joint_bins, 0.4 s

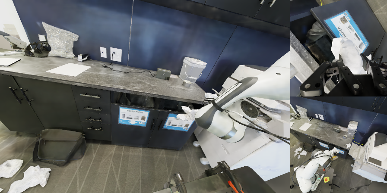R joints -40 46 17 -141 7 228 -79, 521 -217 -36, 61 -25 -75, -43 69 -58, 44. Camera 122 343 380, 81 -26 -53, -19 -97 18

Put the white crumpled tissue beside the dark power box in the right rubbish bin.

132 169 126 176 116 144 144 15
